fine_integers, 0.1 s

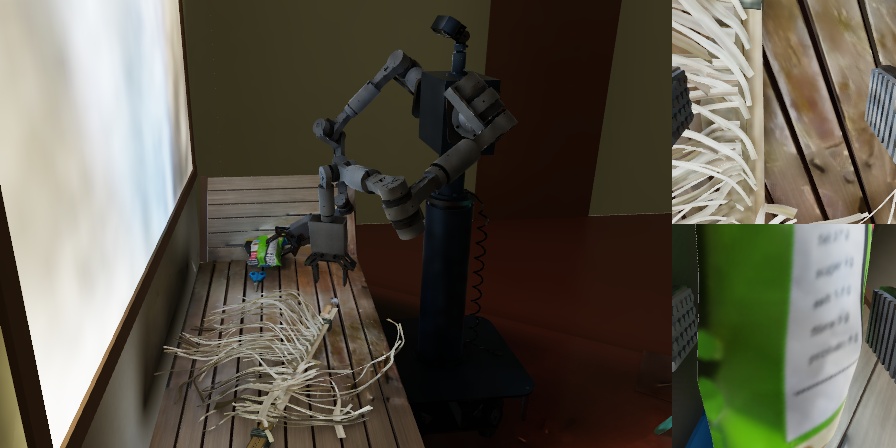R 533 -313 53, 86 -10 -50, 51 20 84, 68. L 371 297 199, -6 -16 -99, -94 34 0, 71. Camera 509 1777 909, -10 -93 -34, -99 10 0
53310,-31334,5293,14209,16490,7028,6809,37090,29707,19857,17212,-24561,1513,7065

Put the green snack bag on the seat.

53293,-31302,5311,14205,16479,7022,6208,37100,29704,19867,17223,-24553,1516,7027
